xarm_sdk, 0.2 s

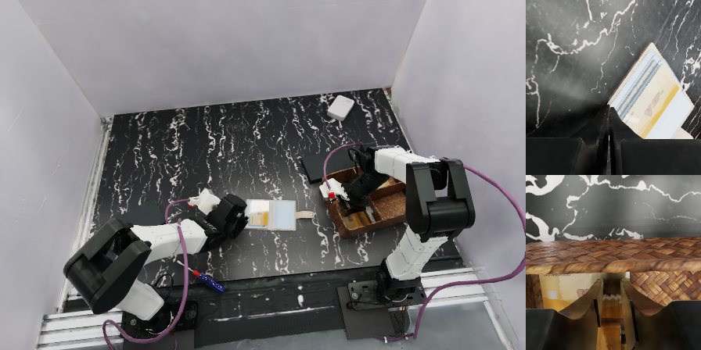R 250 -246 21, -13 53 -84, 98 19 -4, 19. L 257 68 18, 64 -17 -75, 49 -66 56, 0. Camera -143 26 891, 54 -4 -84, -10 -99 -2
right.set_servo_cartesian([250.0, -245.9, 21.4, -177.4, -33.2, 99.4])
right.set_gripper_position(174)
left.set_servo_cartesian([256.6, 68.1, 18.2, 143.2, -19.8, 50.7])
left.set_gripper_position(0)

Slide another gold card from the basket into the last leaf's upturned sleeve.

right.set_servo_cartesian([276.8, -243.5, 15.6, -179.4, -31.5, 101.5])
right.set_gripper_position(188)
left.set_servo_cartesian([249.9, 75.0, 8.6, 146.2, -20.1, 49.2])
